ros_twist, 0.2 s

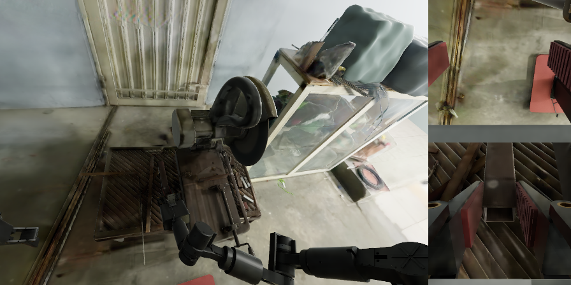R 530 40 56, 82 7 -57, 8 -100 0, 28. L 374 469 178, 0 1 -100, 2 -100 -1, 86. Camera 185 111 864, 56 -35 -75, -26 -93 25

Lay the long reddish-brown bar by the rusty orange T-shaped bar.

right_twist: {linear: {x: 0.007, y: 0.018, z: -0.035}, angular: {x: 0.03, y: 0.02, z: -0.17}}
right_gripper: {position: 0.000}
left_twist: {linear: {x: 0.000, y: 0.000, z: 0.000}, angular: {x: 0.00, y: 0.00, z: 0.00}}
left_gripper: {position: 0.086}
